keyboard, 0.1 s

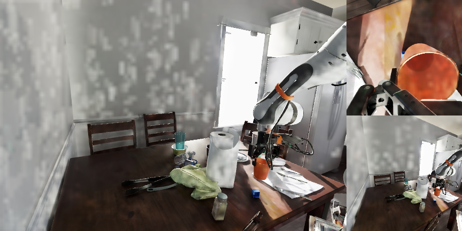R 435 380 746, -3 100 -2, -99 -3 -11, 77. Camera 572, 1 20 98, 100 -3 0

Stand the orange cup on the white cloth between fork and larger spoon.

> d13 f3 w6 e1 x40
